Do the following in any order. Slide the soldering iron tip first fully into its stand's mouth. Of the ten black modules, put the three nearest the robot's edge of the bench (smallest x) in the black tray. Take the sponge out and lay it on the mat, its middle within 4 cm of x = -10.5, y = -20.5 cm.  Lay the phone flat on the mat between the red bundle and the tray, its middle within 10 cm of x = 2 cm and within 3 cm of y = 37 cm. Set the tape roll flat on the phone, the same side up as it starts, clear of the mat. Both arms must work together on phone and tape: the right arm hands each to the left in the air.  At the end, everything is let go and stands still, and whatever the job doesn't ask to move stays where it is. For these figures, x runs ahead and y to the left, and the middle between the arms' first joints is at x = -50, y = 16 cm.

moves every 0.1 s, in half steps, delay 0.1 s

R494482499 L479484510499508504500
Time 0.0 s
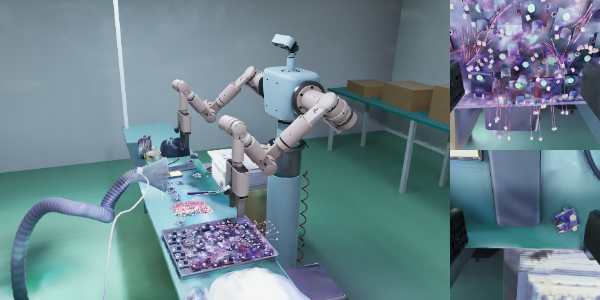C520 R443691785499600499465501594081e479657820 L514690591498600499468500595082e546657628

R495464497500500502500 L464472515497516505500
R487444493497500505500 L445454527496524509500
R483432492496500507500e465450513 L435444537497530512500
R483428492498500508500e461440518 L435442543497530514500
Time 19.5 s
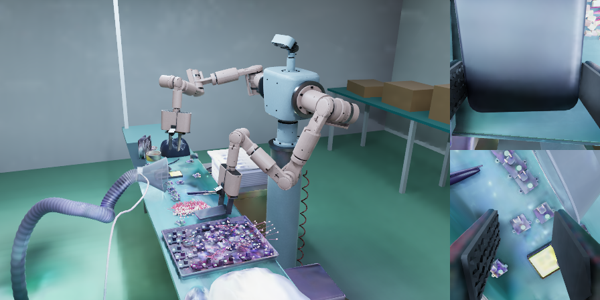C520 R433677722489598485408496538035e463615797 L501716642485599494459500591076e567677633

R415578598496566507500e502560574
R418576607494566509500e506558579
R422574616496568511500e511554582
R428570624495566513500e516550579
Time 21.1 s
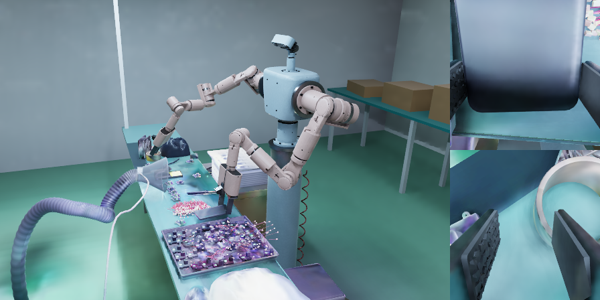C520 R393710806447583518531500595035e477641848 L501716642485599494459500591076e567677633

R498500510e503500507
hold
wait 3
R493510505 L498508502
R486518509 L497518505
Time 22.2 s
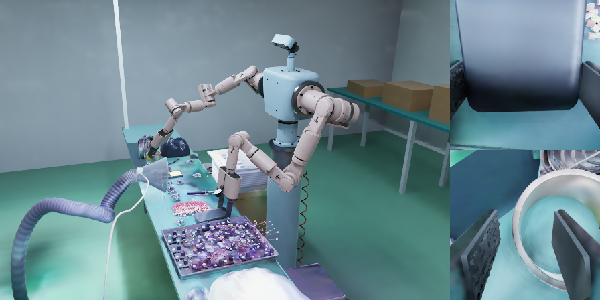C520 R389714810446582519533500594035e478642848 L501721643485599494458499591076e568677631

R487520503 L500514498
R491516502 L500510500
R494512501 L500508500e499498477
R491514502 L500508498e498496473
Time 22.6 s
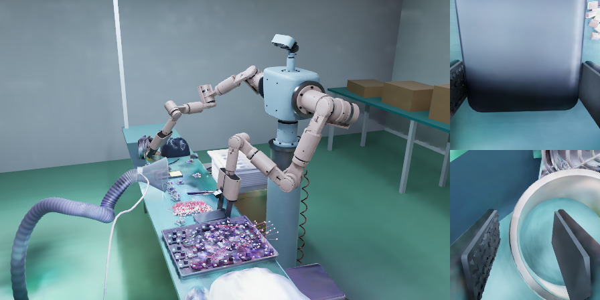C520 R387717811446582519533500594035e478643847 L501723643485599494458499591076e568677628

R493512503 L501506496
R496508501
R496504499500500500465 L500500500500498500514
R498502500500500500465 L500500500500498500507
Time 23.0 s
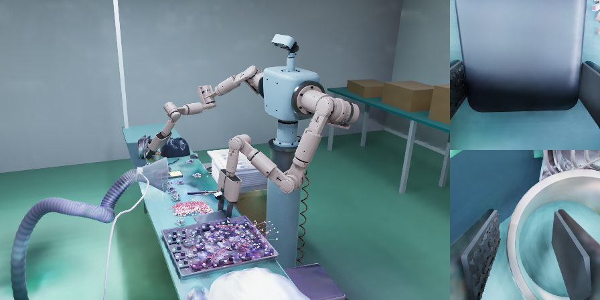C520 R385719811446582519533501594010e478644847 L501724643486599494458500591078e568677625

R500500498500500500491 Le498498489
R500500500500500500492 Le498498489
R500500500500500500491
hold
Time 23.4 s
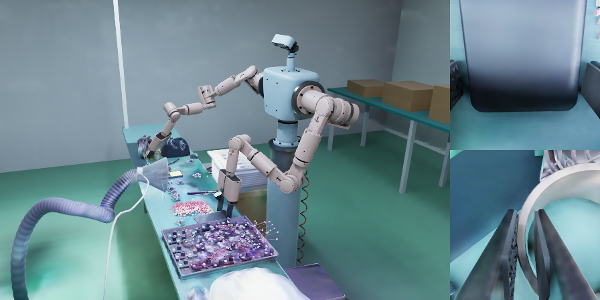C520 R385719811446582519533500594010e478644846 L501723642485599493457500590083e568677624

hold
R502490498 L502490500
R504482499 L504480501
R509468496 L500466508500506502460
R514456491500498500491 L495454515500512502460
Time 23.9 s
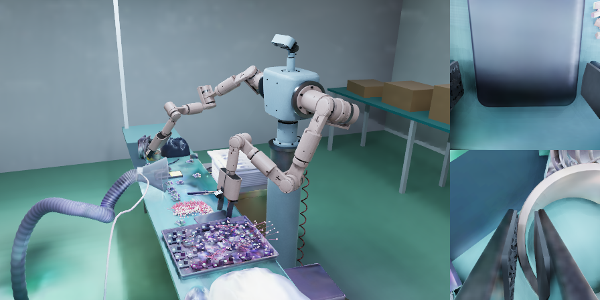C520 R386716810446582519532500595010e478643848 L501720642485599493458500591058e566675624

R521456478500484500491 L488454520500524500476e463474484
R527462469500472502491 L482460525500534500487e460470475
R531466468500466502491 L480462524498538502495
R534468466500466500491 L478462524500538502500
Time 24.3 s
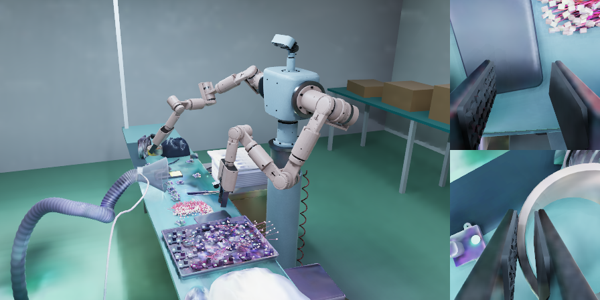C520 R392707803443582508516501599010e479639854 L498711648483598497481500598036e560671622

R534466464500466500491 L478462526500536502500
R533466462500466500491 L480464526500536502500
R535468462500466500491 L480464526500538502500
R535466461500466500491 L478464526502536502500
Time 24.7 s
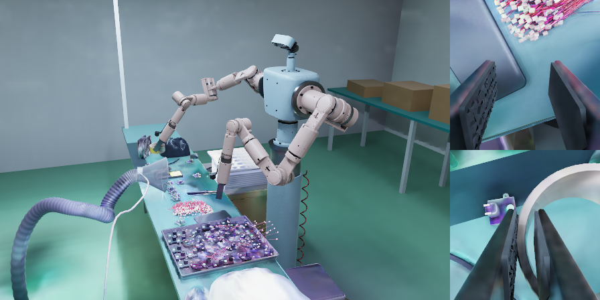C520 R399702796443582495493500600010e481634860 L494704653482598501506500600035e554666620

R535466462500466500491 L478462526501536504500
R533464462500466500491 L480462526501536504500
R533466462500466500491 L480464526501536504500
R533466460498466502491e502462521 L478464528503536507500
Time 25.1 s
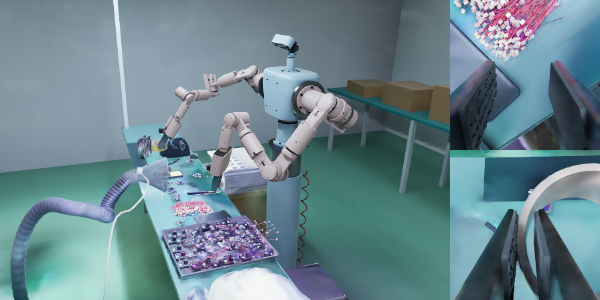C520 R407694786447582479463500593010e482628866 L490696659480598508537500593035e548659618

R535466461498466502491e502462519 L478462526505536507500
R533464462500466500491 L480462526505536507500
R533464460500466500491 L480464526505534507500
R536464459500466500491 L480464526507534508500
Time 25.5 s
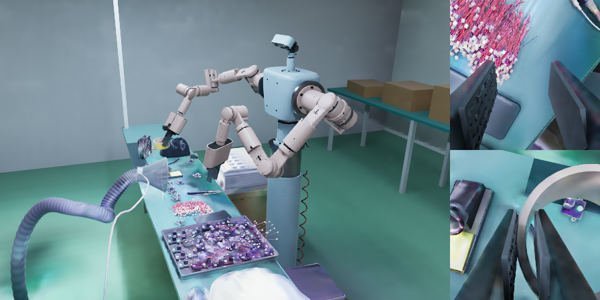C520 R415687777455582465439500580010e482623869 L486688666479596517563500578035e543653616

R535466461498468500491 L480464526509534508500e485468474
R533466460498468500491 L480464526510532508500e486468470
R533466460500466500491 L481464522510532510500
R536466459500466500491e487476493 L480464524512532509500
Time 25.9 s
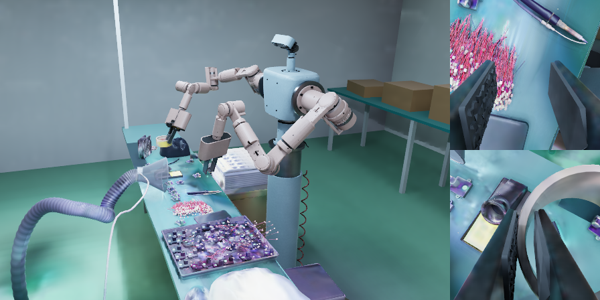C520 R422681770464582456423500564010e482620869 L482681672478593528579500561035e541648613

R535466461498468500491e488476491 L482464527515532507500
R533464460498468500491 L482464527515530507500
R534466458500468498491 L480464526517530508500
R536466459500466498491 L480464526519530506500e490470479
